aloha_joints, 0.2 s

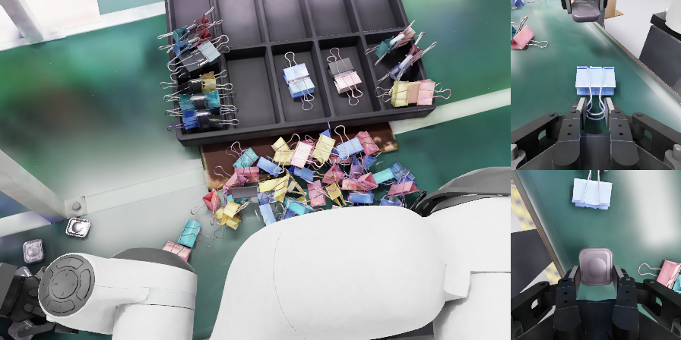R joints 48 33 17 -106 -13 136 -44, 276 271 89, -2 -1 -100, 95 -32 -2, 38. L joints -75 -77 114 -124 39 97 71, 326 411 22, -38 -71 -59, -89 45 3, 22. Camera 158 89 936, 36 -10 -93, -27 -96 0
[-1.315, -1.351, 1.997, -2.163, 0.688, 1.701, 1.239, 0.26, 0.844, 0.578, 0.302, -1.844, -0.219, 2.366, -0.769, 0.44]

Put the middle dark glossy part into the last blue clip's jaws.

[-1.343, -1.377, 2.038, -2.155, 0.749, 1.773, 1.241, 0.00, 0.912, 0.716, 0.266, -1.651, -0.223, 2.268, -0.657, 0.00]
